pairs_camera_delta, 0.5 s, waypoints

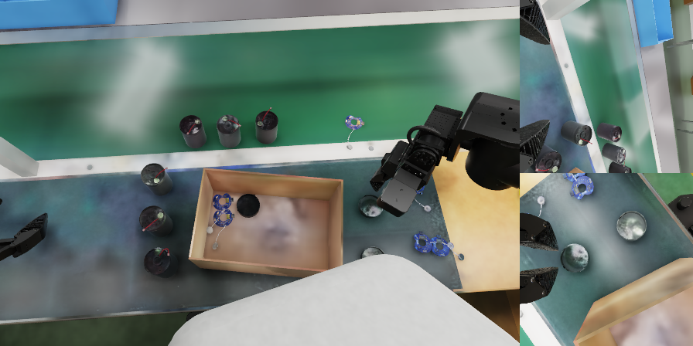R 280 42 784, -1 40 91, -83 -52 22, 21. L -448 62 668, 21 -48 85, 96 27 -9, 92. Camera 861, 0 -38 -93

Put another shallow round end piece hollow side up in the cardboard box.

R: position x=+3 y=+13 z=+30 rotation rx=+1.7 ry=-0.4 rz=-3.1 grip=-1
